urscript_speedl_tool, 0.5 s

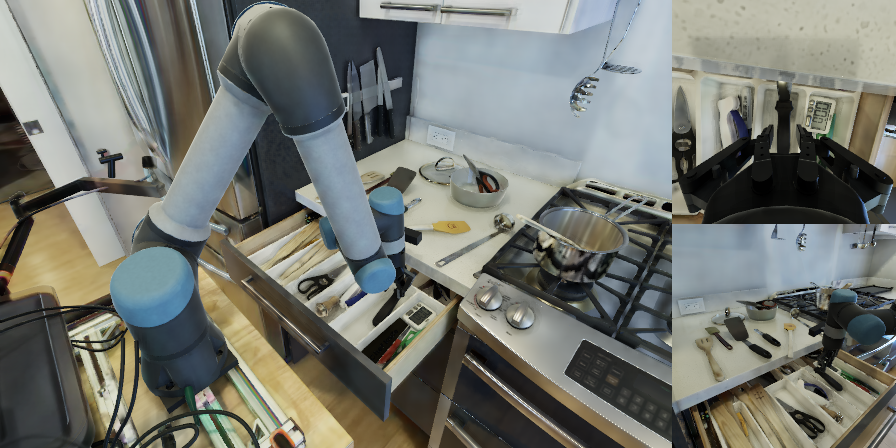R 131 707 694, 11 99 3, 77 -7 -63, 36. Camera 632, -2 58 82, 100 3 0

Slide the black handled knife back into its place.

speedl(in_tool([0.000, 0.001, 0.010, 0.00, 0.00, 0.00]), a=5)
rq_move(167)
